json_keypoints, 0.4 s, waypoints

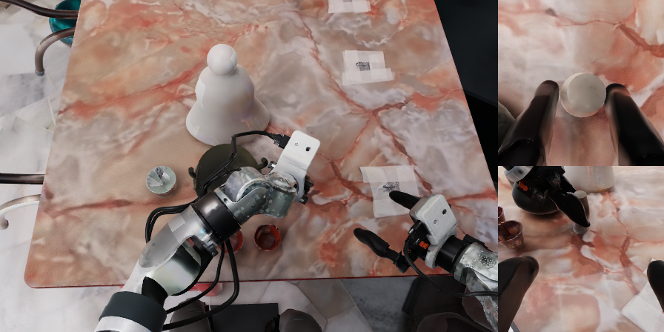R 257 -226 455, 67 61 -43, 67 -74 -1, 75. L 358 -108 382, 48 -30 -82, -52 -86 1, 35. Camera 76 -11 1059, 41 -1 -91, -3 -100 0
{"right": {"points": [177.0, -299.3, 507.3, 225.0, -191.1, 455.9, 288.7, -261.5, 454.8]}, "left": {"points": [299.8, -72.0, 480.9, 343.6, -131.4, 382.3, 372.2, -84.1, 382.0]}}

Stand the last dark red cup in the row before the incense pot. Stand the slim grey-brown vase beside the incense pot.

{"right": {"points": [177.0, -299.1, 507.6, 224.8, -190.7, 456.0, 289.0, -261.8, 455.0]}, "left": {"points": [298.9, -71.6, 479.3, 337.8, -136.7, 379.9, 374.1, -77.2, 379.6]}}
